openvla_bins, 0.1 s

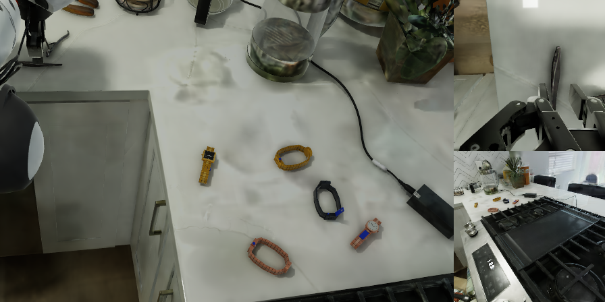R -395 -204 1126, -20 61 77, -16 -80 59, 30. Camera 869, 20 -60 -78

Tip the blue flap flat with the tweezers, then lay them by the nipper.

127 129 130 128 128 128 86
